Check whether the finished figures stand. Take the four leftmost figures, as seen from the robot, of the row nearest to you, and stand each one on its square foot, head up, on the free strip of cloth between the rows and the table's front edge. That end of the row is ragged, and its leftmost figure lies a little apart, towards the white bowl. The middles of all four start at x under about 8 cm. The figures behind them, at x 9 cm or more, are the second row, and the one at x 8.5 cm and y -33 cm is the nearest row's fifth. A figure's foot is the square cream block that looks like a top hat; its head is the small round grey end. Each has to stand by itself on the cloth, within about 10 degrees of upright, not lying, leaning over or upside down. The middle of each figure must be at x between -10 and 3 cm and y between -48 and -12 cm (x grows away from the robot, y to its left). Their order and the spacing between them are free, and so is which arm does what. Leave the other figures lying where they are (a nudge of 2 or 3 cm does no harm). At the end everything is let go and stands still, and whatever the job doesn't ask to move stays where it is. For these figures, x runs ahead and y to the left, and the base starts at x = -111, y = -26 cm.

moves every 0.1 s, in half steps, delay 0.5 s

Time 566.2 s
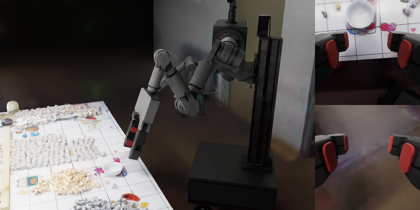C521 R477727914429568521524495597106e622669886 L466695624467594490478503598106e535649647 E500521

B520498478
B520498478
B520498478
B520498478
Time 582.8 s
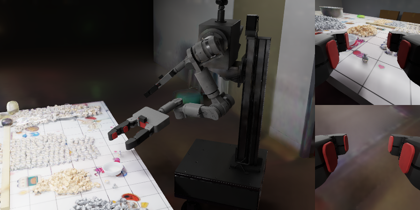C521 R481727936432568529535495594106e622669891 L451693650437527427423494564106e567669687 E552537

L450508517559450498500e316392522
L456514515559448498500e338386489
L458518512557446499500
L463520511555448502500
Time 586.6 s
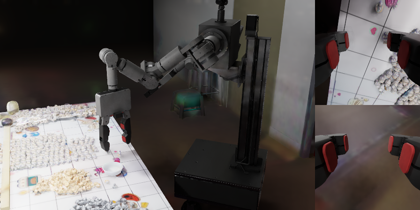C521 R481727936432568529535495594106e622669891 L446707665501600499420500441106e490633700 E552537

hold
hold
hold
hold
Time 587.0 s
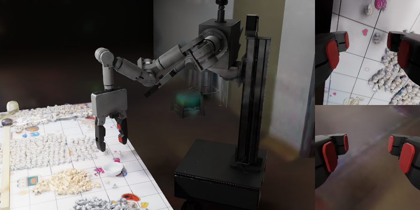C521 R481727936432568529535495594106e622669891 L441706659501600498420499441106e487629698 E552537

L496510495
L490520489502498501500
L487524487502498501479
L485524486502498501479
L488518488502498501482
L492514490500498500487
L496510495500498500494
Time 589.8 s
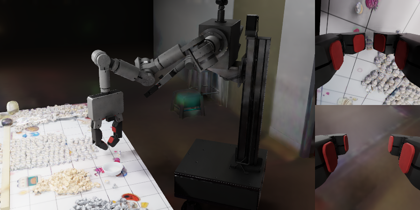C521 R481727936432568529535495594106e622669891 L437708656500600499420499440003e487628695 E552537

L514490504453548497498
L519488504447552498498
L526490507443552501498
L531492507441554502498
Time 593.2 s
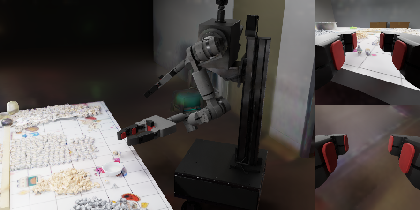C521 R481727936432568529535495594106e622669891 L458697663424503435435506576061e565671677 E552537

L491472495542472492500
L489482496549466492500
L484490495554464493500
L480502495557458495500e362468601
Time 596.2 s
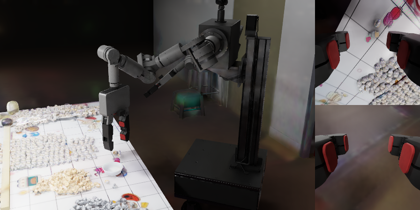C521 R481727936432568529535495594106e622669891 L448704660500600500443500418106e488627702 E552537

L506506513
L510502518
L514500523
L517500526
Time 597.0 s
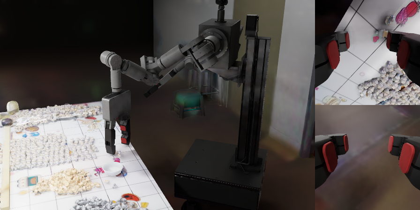C521 R481727936432568529535495594106e622669891 L450711665499600500446500416106e492632709 E552537

L495468492
L490460482
L484462469
L479466462e470462468
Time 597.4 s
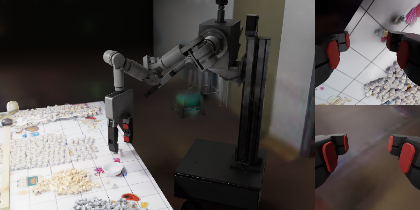C521 R481727936432568529535495594106e622669891 L453710670500600500445500416106e493632712 E552537

L487480476e482474484
L496494495
hold
hold
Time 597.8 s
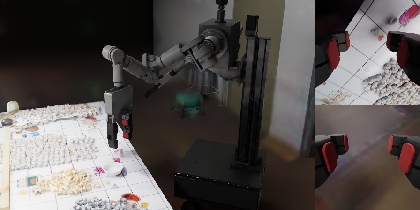C521 R481727936432568529535495594106e622669891 L451703666500600500446500416106e490628710 E552537

hold
hold
L501498498500504500500
L501498498500508500500
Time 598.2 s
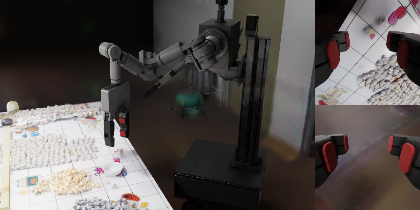C521 R481727936432568529535495594106e622669891 L448700663499600499446499416106e487625707 E552537

L500500500500518500500
L500498500500528500500
L500496500500536500500
L502496501500544500500
L503496499500552500500
L503496499500558500500
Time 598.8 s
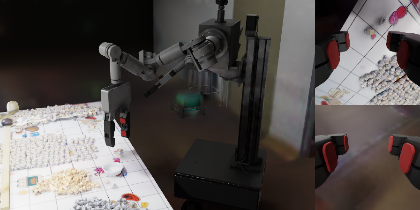C521 R481727936432568529535495594106e622669891 L449700663500600500440499420106e487625706 E552537

L503498499500564500500
L503498499501570498500e500502493
L503496499500576500500e500500493
L503494499500580500500
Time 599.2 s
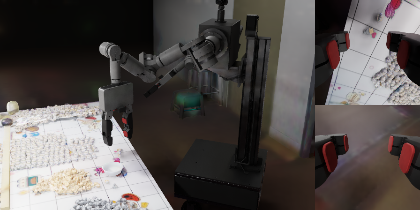C521 R481727936432568529535495594106e622669891 L450699663500600500417500444106e488627704 E552537

L504496500500584500500
L504498500502586501500
L503500499500590500500e502510485
L504500498500594500500e503508488
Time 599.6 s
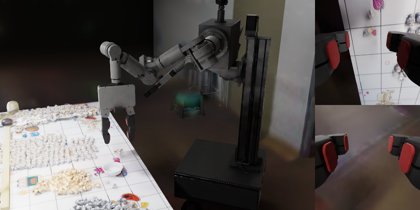C521 R481727935432568529535495594106e622669891 L450699663500600500400500493106e488629701 E552537

L504498500500596500500
L505500499500596500500
L505502499500598500500
L505502499500598500500
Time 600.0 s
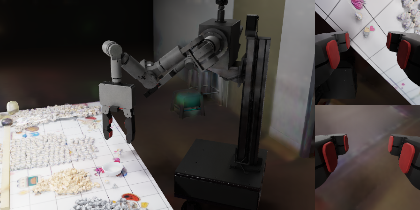C521 R481727935432568529535495594106e622669891 L451698663500600500417500556106e489632696 E552537

L504504500500598500500e509514477
L504506500500598500500e509512477
L504506500500596500500
L505506499500594500500
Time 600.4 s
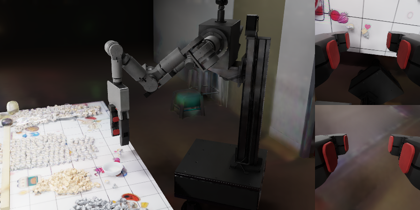C521 R481727935432568529535495594106e622669891 L452698663500600500476500597106e491636691 E552537

L503504499500554500500
L500500500500512500500
hold
hold
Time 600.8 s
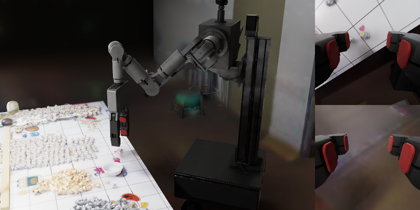C521 R481727936432568529535495594106e622669891 L452699663500600500548500588106e492639685 E552537

L500500500500490500500
L500500500500480500500
L503498499500460500500
L503496499500442500500
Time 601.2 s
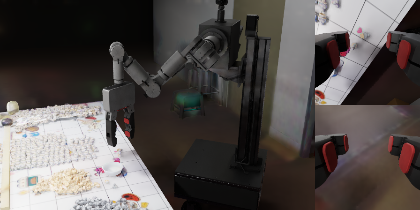C521 R481727936432568529535495594106e622669891 L453700663500600500567500574106e493640684 E552537

L502496501500428500500
L500494500500418500500e487476553
L500496500500412500500e485472559
L502500501498408499500
L503506499498412499500
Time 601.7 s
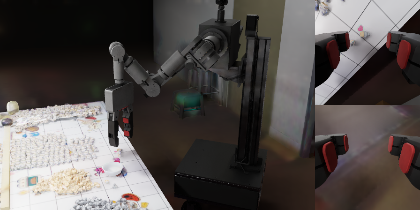C521 R481727936432568529535495594106e622669891 L453699662500600500542500591106e492638688 E552537

L500512500500416500500
L500520500500426500500
L500524500500436500500e500482542
L498518499500456500500e499482537
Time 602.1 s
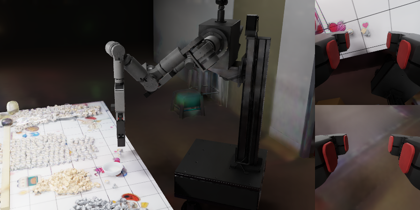C521 R481727935432568529535495594106e622669891 L454699663500600500477500597106e490634697 E552537

L498512499500470500500
L500506500499486502500
hold
hold
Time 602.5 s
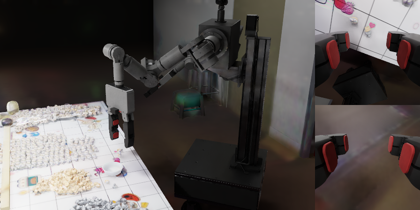C521 R481727936432568529535495594106e622669891 L454703663500600500428500569106e490631704 E552537

hold
hold
L497500498
L493502496
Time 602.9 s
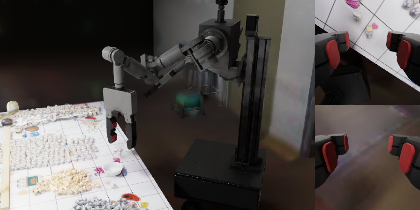C521 R481727935432568529535495594106e622669891 L454705663500600500419500559106e490630708 E552537

L493512496
L492520498
L494522499
L498524499
L500514500
Le497494505
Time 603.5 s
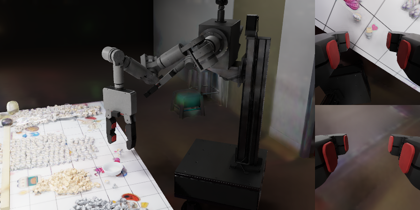C521 R481727935432568529535495594106e622669891 L452706662500600500420500559106e491630708 E552537

Le497492505
hold
hold
L500502500501498498500
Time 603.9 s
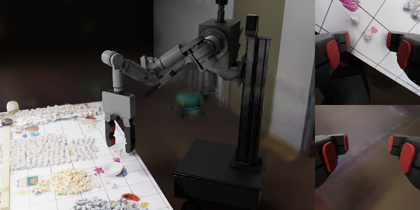C521 R481727935432568529535495594106e622669891 L452710661500600499419500559106e491631708 E552537

L500506500
L500504500
L500504500
L500508500
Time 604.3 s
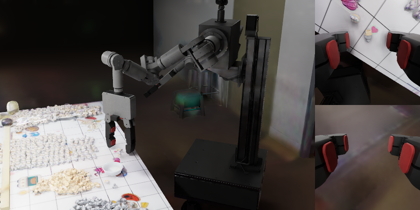C521 R481727935432568529535495594106e622669891 L452710662500600500419500559106e491631708 E552537

L500506500
L500506500
L500508500
L500506500
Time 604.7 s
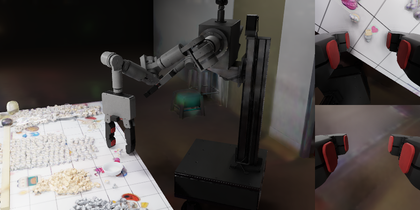C521 R481727935432568529535495594106e622669891 L452711662500600500419500559106e491631708 E552537

L500500500
hold
L500500500
L500498500
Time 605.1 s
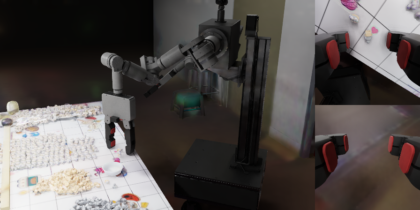C521 R481727935432568529535495594106e622669891 L452712662500600500419500559106e491631708 E552537

L500496500
L502496501
hold
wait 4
L500498500
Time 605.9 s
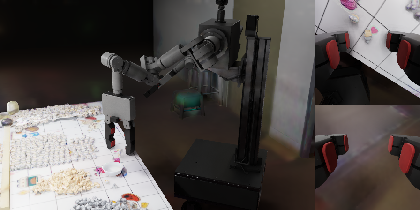C521 R481727935432568529535495594106e622669891 L452712662500600500419500558106e492631708 E552537

L502500501500502500483
L502504504500502500483
L501506503500500500478
L501506503499500502484
L500506500499500502492
L500506500500500500480
L500504500500500500476
L500504500500502500483
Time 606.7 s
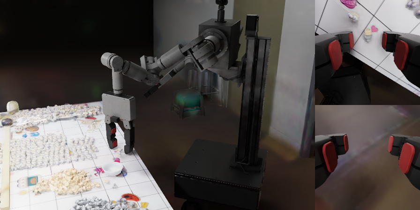C521 R481727935432568529535495594106e622669891 L452712662501600500419500559050e492632708 E552537

L502508501500500500489
L500508500500500500478
L500504500
hold
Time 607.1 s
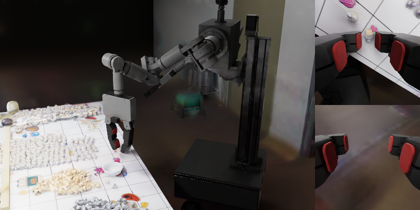C521 R481727936432568529535495594106e622669891 L452713663499600500419500559025e493633709 E552537

L500490500
L500480500
L500470500
L498464499
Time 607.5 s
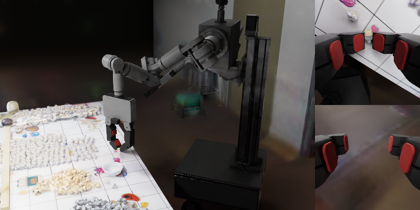C521 R481727936432568529535495594106e622669891 L452715663500600500419500559003e493633709 E552537

L500478500
L500494500
hold
hold
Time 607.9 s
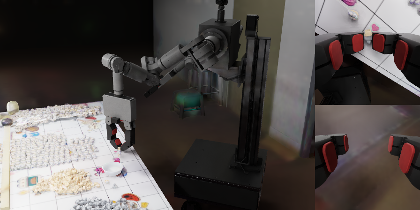C521 R481727936432568529535495594106e622669891 L453712663501600500419500559003e492632709 E552537

L500498500497506501498
L500496500497510501498
L499492502492520502498
L499488502489528503498
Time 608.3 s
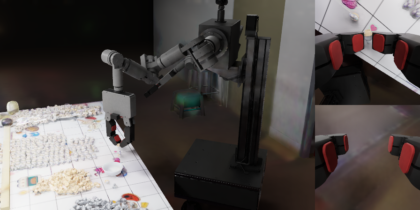C521 R481727936432568529535495594106e622669891 L452709663500600500419500559003e491630709 E552537

L502484501485538502498
L503480499480544502498
L503480502477552500498
L503478502475558499498
L503476502470564496498
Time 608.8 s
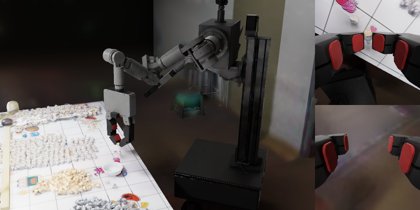C521 R481727935432568529535495594106e622669891 L452707663498600495428502570003e494633712 E552537

L503474499465568495498
L504476500463572492498
L505476499460572490498
L507476500454574486498e574568475
